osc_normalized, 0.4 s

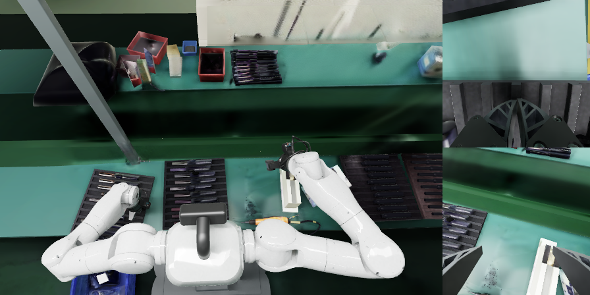R 358 -305 351, 53 16 -83, 27 -96 -1, 89. L 249 348 28, 0 0 -100, -99 16 0, 6. Camera -111 -30 1381, 46 -3 -89, -3 -100 2

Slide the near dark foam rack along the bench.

[0.000, 0.000, 0.000, 0.000, 0.000, 0.000, -0.99, -0.013, -0.133, 0.004, 0.000, 0.000, 0.000, 1.00]
